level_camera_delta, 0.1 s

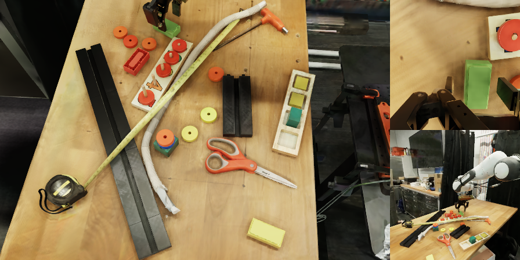R -71 650 625, 2 100 -1, -55 0 -83, 53. Camera 685, -1 90 44, 100 1 0

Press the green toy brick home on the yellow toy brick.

R490512501501500502501
